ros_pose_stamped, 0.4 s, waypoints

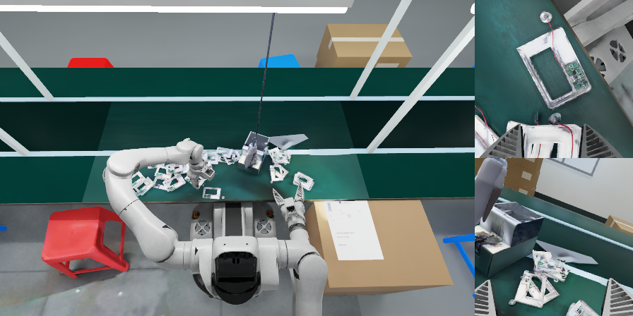R 367 -260 180, 93 0 -36, 13 -93 34, 119. L 459 177 52, 0 -1 -100, -84 54 0, 62. Camera -162 14 1359, 51 -3 -86, -2 -100 2
right_pose: {position: {x: 0.3673, y: -0.2604, z: 0.1803}, orientation: {x: 0.809, y: 0.151, z: 0.558, w: 0.103}}
right_gripper: {position: 0.1191}
left_pose: {position: {x: 0.4589, y: 0.1768, z: 0.0524}, orientation: {x: 0.479, y: -0.878, z: 0.002, w: 0.002}}
left_gripper: {position: 0.0622}

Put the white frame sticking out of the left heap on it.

left_pose: {position: {x: 0.4347, y: 0.1266, z: 0.0534}, orientation: {x: 0.590, y: -0.807, z: 0.004, w: 0.003}}
left_gripper: {position: 0.0580}
